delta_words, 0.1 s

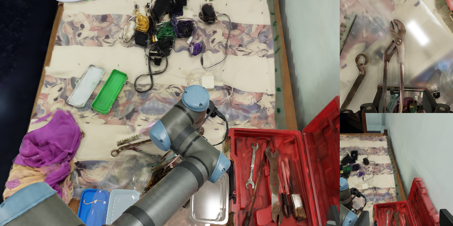R 261 429 53, 24 57 79, 97 -10 -22, 88. L 63 1045 396, -1 100 0, 74 0 -68, 55. Camera 1160, 0 90 43, 100 0 0

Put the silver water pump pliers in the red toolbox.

L left 15 down 13 away 6 cw 2 open 1
